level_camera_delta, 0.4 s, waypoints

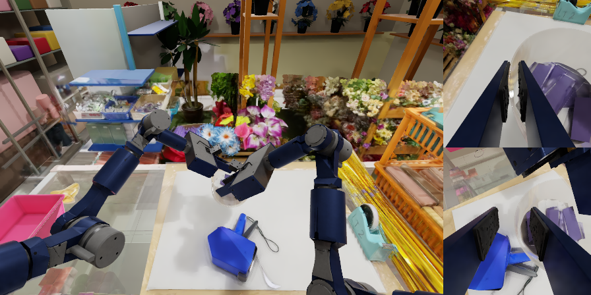R 2 457 437, -62 74 27, 43 3 90, 36. L 18 487 557, 74 65 19, 24 0 -97, 8. Base. Camera 659, -1 58 81, 100 2 0

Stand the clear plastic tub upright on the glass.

R512471493500500500501 L500500500500500500492 B500500500
